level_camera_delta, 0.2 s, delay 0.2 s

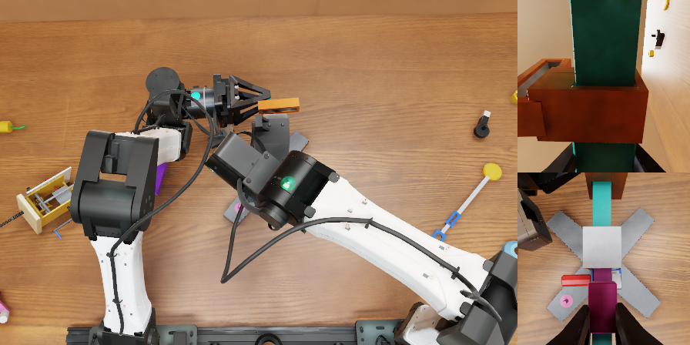R 23 706 260, -2 86 51, 100 -2 6, 17. L 12 734 411, 100 -3 6, 3 100 3, 30. Camera 913, 0 94 34, 100 0 0

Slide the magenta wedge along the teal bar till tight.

R499501513499500500483 L501504500496501500470
